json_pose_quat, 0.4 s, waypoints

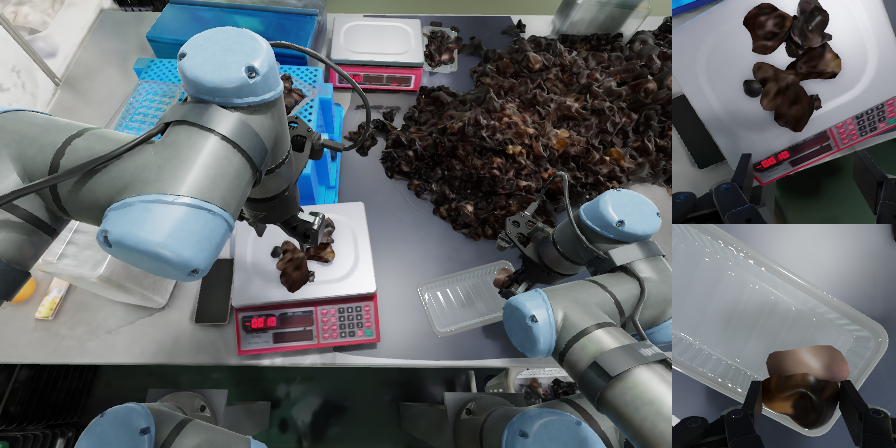R 287 -376 83, 0 0 -100, 72 -69 0, 54. L 297 88 285, 0 0 -100, -33 -94 0, 70. Camera 75 2 759, 46 0 -89, 1 -100 0
{"right": {"position": [0.287, -0.376, 0.083], "rotation": [0.001, 0.920, 0.392, 0.000], "gripper": 0.054}, "left": {"position": [0.297, 0.088, 0.285], "rotation": [0.001, -0.986, 0.169, 0.003], "gripper": 0.070}}

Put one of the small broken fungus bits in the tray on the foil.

{"right": {"position": [0.286, -0.376, 0.031], "rotation": [0.001, 0.920, 0.392, -0.001], "gripper": 0.014}}
